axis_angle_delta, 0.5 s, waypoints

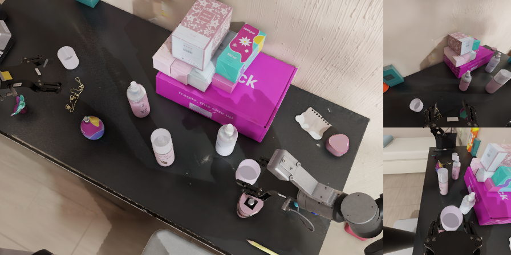R 365 12 200, 8 81 -58, 100 -9 0, 50. L 367 535 229, 70 -39 -60, -48 -88 0, 70. Camera 120 31 1030, 32 17 -93, 46 -89 0

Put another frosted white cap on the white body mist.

right position: 2.6 2.9 1.4; rotation: 0.01 0.04 -1.00 3.5; gripper: 0.7
